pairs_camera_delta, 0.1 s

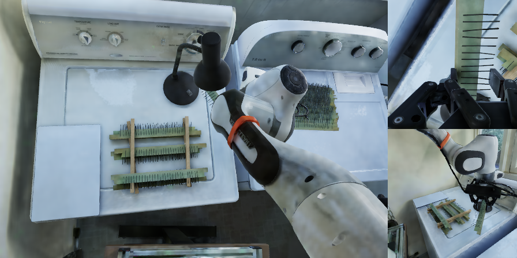R 106 -52 827, -29 15 95, -76 57 -32, 47. Camera 875, 21 -25 -95

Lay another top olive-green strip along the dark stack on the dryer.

position x=+18 y=+0 z=+7 rotation rx=-1.5 ry=+1.8 rz=+5.7 grip=-40
